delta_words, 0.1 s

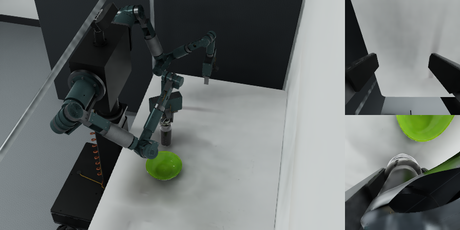R -33 1599 1561, 0 100 0, -94 -1 -34, 52. L 198 1651 1950, -1 100 1, -25 0 -97, 80. Camera 1785, 0 71 71, 100 0 0

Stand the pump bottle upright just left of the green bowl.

R right 17 down 1 near 33 ccw 3 close 41 L left 1 down 2 away 1
